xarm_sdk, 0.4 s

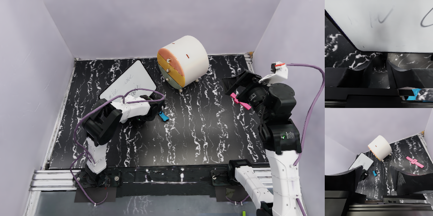R 245 -247 397, 97 17 -16, 7 -88 -47, 87. L 297 156 22, 40 57 -72, 81 -59 -2, 44. Camera -187 11 955, 51 0 -86, -1 -100 -1
right.set_servo_cartesian([245.2, -246.7, 397.4, -108.4, -60.2, -64.2])
right.set_gripper_position(850)
left.set_servo_cartesian([296.6, 156.2, 22.3, -178.3, -44.3, 52.7])
left.set_gripper_position(426)

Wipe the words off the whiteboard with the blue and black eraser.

right.set_servo_cartesian([245.1, -246.8, 397.7, -108.3, -60.2, -64.3])
left.set_servo_cartesian([283.2, 139.7, 51.8, -179.6, -44.5, 53.0])
left.set_gripper_position(430)
